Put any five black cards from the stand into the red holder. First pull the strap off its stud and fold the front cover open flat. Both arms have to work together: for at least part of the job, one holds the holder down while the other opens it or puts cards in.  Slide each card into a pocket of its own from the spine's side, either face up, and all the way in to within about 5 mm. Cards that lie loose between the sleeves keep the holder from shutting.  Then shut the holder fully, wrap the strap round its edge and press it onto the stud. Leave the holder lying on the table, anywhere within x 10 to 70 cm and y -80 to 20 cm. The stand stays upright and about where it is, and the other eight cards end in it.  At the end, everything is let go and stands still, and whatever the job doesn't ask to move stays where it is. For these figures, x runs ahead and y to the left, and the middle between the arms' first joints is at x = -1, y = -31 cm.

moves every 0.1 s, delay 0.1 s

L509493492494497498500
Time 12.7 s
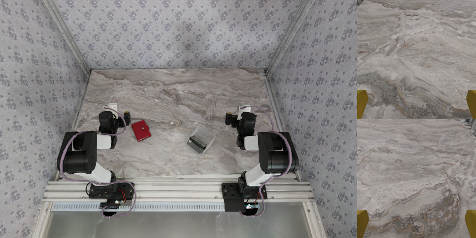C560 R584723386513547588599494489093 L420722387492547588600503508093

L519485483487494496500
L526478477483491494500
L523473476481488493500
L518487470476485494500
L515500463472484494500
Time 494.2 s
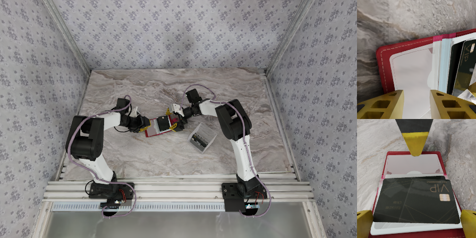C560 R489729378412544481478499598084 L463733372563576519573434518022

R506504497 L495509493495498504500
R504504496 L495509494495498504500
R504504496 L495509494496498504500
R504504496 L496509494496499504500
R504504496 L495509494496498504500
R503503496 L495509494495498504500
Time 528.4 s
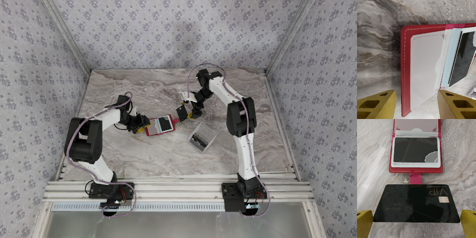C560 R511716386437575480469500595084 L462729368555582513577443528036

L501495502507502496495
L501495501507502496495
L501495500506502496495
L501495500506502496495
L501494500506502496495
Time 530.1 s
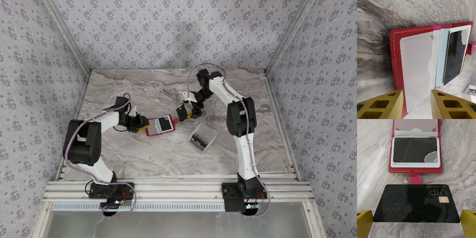C560 R510716386437575480471501596084 L462728369560578518575437522024

R463500483497501504500 L502508502
R460502484498501505500 L503512500
R466502488499501505500 L502513499
R468503490500501505500 L502514499
R471504492500502504500 L502515499497500500500
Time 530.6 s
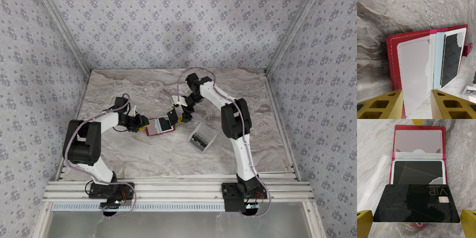C560 R497718381434572477470502595084 L462728370562576520573435520024

R474505492500502503500 L501515498497500500500
R478505493500501503500 L501514498496500500500
R481505494 L501514498496500500500
R485507495 L501514498496500500500
R487508494 L501514498497500500500
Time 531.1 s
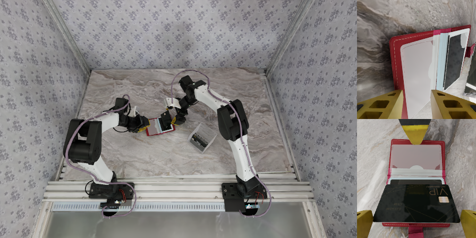C560 R490719380432570479471501596084 L462730370562576520573435520024

R490509493 L501514498497500500500
R490510493 L501515498496500500500
R490512493 L501515498496500500500
R491512493 L501514498496500500500
R492513492 L500512498496500500500
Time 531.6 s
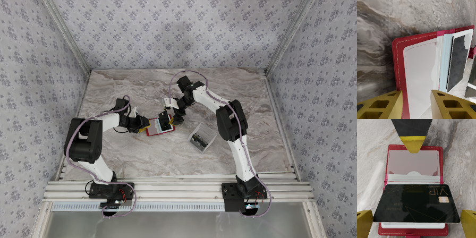C560 R487719379431570479471500596084 L462731370562576520573435520024

R492514492 L500512498496500500500
R493513493 L500511497496500500500
R494512494 L500511497497500500500
R496511495 L500509498
R497510495 L500506498
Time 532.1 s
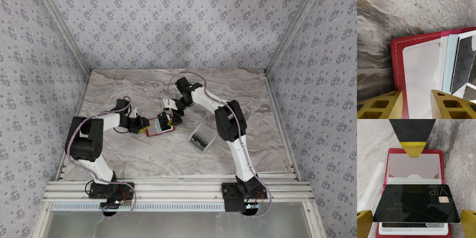C560 R486721379431569479471500596084 L463733370562576519573435521024

R497509495 L500503498
R497509495 L500503499
R497508495 L500503499
R498506496 L500503499
R499503499 L500503498
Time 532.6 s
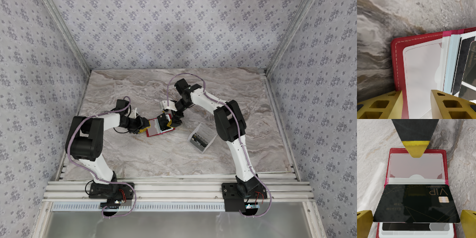C560 R485723377432570478471502596084 L463733370563576519573435521024

L500503499
L500503499
L500503499
L499503499
L499503499
R499502500 L499503499
R498505499 L499503499
R497507498 L499503499
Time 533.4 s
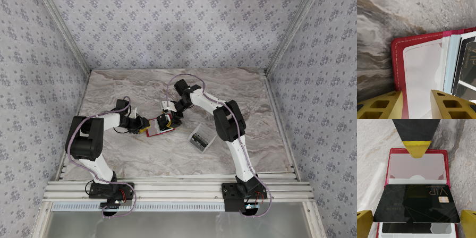C560 R485723377432569478471502596084 L463733370563575519572434521024

R496509498 L499503499
R495508498 L499503499
R495507498 L499503499
R496506499 L499503499
R497506499 L498503499
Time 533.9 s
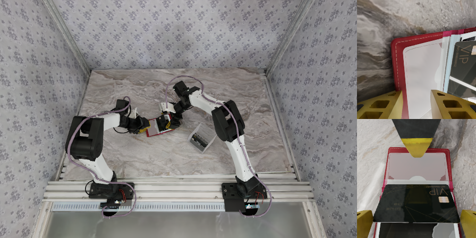C560 R484726377432569478471502596084 L463733370563575519572434521024

R498506500 L498503499
R498505499 L499503499
R498504499 L499503499
R499503499 L499503499
R499503499 L498503499
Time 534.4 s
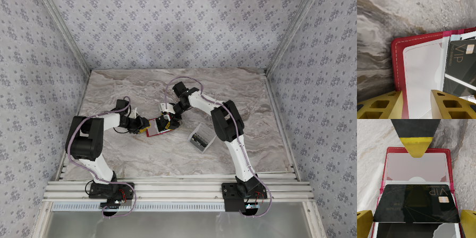C560 R483727377431569478471502596084 L463733370563575519572434521024

R500503499 L499503499
R500503499 L499503499
R500502499 L499503499
R501502500 L498503499
R501502500 L498503499
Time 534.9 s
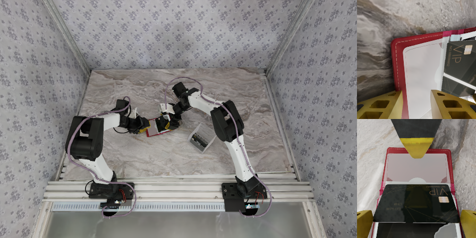C560 R483727376431569478471502596084 L463733370563575519572434521024

L498503499
L499503499
L499503499
L499502499
L499503499
L498503499
R501502500 L498503499
R501502500 L498503499
R500503500 L499503499
R500503500 L499503499
R499503500 L499503499
R499504499 L498503499
R498505499 L498503499
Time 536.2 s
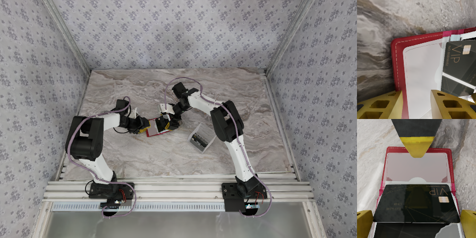C560 R483727376432570478471502596084 L463733370563575519572434521024

R497505499 L499503499
R496505499 L499503499
R494506498 L499503499
R493507498 L498502499
R492507497 L498503499
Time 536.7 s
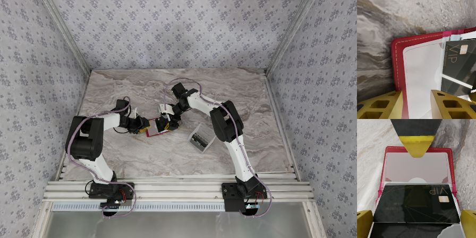C560 R482728376432570478471501596084 L463733370563575519572434521024

R492506497 L498503499
R492505497 L499503499
R494504497 L499503499
R495503498 L499502499
R496502498 L498503499
